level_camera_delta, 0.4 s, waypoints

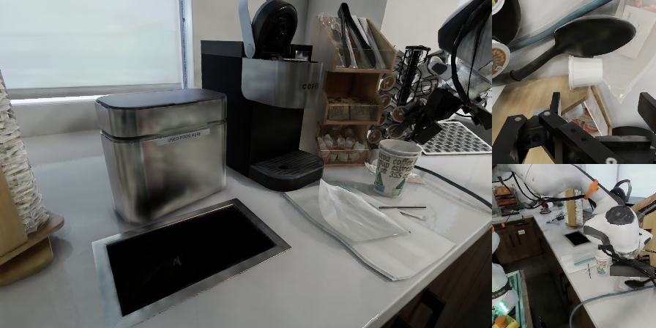R 436 223 692, -42 85 31, -25 23 -94, 80. Camera 319, 2 41 91, 100 -4 0

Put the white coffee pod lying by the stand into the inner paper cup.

R503508508501501498499
